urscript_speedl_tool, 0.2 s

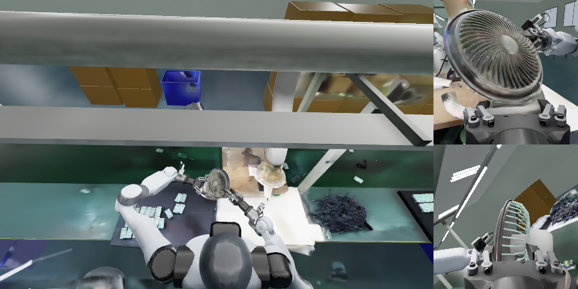R 84 990 468, -69 -4 72, 54 63 56, 56. L -13 1079 508, 94 20 -28, -28 0 -96, 77. Camera 1155, 2 77 64, 100 -2 0

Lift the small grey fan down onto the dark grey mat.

speedl(in_tool([-0.035, -0.031, 0.030, 0.01, -0.01, 0.01]), a=5) # right
rq_move(210) # right
speedl(in_tool([-0.016, 0.029, -0.049, 0.00, 0.00, 0.00]), a=5) # left
rq_move(123) # left
